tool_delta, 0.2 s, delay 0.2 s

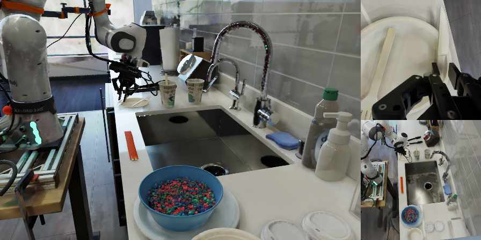R -277 371 1205, -28 96 2, -95 -28 12, 21. Camera 403, 0 37 93, 100 0 0

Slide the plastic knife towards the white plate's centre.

R498498505502498499501
